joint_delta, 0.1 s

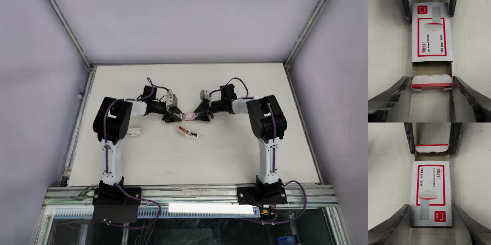R joints 16 125 71 4 -68 -46, 390 -40 25, -2 95 -30, 100 1 -3, 40. L joints -17 125 70 3 65 48, 389 43 18, -1 -94 -34, -100 1 0, 37. Camera -161 10 946, 48 1 -88, 0 -100 -1

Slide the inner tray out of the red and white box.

R500499492520505508496 L530493501446512550495
